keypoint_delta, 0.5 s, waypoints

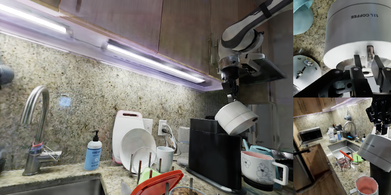R 416 -113 581, 5 100 -4, -86 2 -52, 20. Camera 287, -1 -14 99, 99 -10 0

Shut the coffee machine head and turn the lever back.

R501497490491501500500500503
